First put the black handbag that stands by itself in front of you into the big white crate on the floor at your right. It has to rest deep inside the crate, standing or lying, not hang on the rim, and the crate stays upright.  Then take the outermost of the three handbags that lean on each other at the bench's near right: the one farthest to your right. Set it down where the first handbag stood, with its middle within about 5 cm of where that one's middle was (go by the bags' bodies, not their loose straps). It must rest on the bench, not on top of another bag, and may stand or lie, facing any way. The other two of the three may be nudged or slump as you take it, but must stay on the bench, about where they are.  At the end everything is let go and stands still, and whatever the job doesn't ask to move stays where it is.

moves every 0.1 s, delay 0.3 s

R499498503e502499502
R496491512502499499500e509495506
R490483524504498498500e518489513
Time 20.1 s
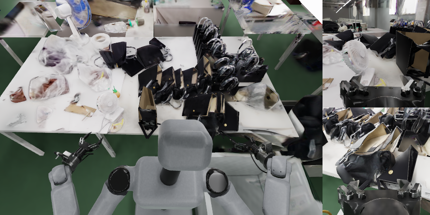C556 R621754367469558576593500538088e614724226 L400755370537528589592499462088e414732223

R482476533505497497500e525484520
R472471541505495497500e531480528
R462468546505494498500e535477537
R453469548505494500500e536476544
R442472547504494501500e534476550
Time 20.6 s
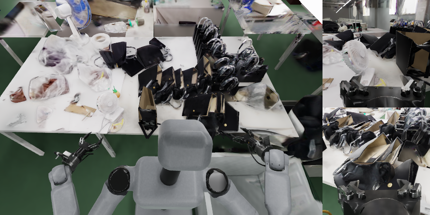C556 R617746379469554578592495539088e622720233 L400755370537528589592499462088e414732223

R433476543503493502500e532476557
R425482537502493503500e527478562
R422489529500493503500e522482565
R419495520497493504500e517485567
R421501512495493504500e511489566
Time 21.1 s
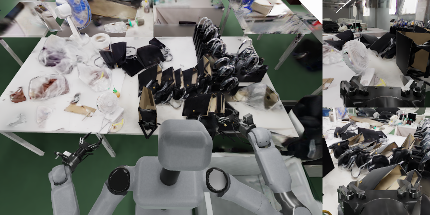C556 R591731404461547579588494547088e640708257 L400755370537528589592499462088e414732223

R426506504494493503500e505492562
R433509497494494503500e501496556
R442510492494495502500e498498548
R452510490495496501500e496500540
R465508491496496501500e496501530
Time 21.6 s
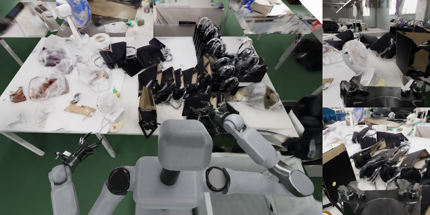C556 R553729414449548572583503556088e648702288 L400755370537528589592499462088e414732223

R479505493497497501500e497501517
R492502498e499501507
R498501499
hold
hold
